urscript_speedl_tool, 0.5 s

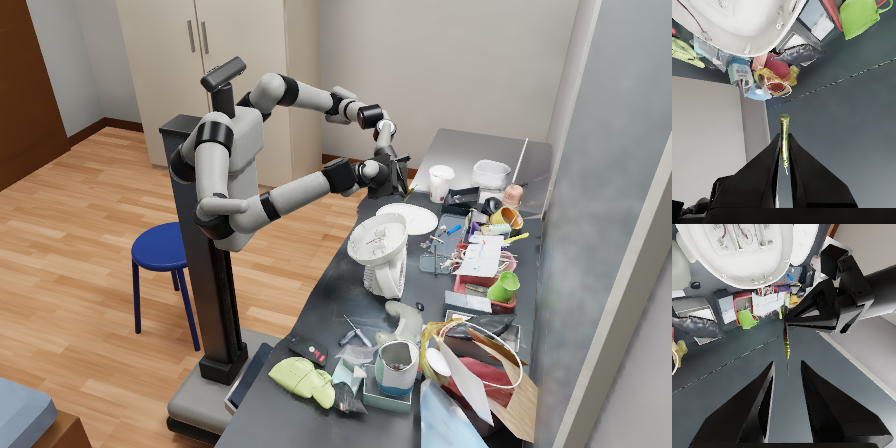R 155 688 1175, 61 59 53, -4 -64 77, 32. L 181 750 1242, 39 55 -74, 92 -15 37, 10. Camera 1123, 0 56 83, 100 0 0

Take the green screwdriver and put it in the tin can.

speedl(in_tool([-0.011, 0.004, 0.083, -0.01, -0.01, -0.03]), a=5) # right
rq_move(181) # right
speedl(in_tool([0.000, 0.000, 0.000, 0.00, 0.00, 0.00]), a=5) # left
rq_move(245) # left
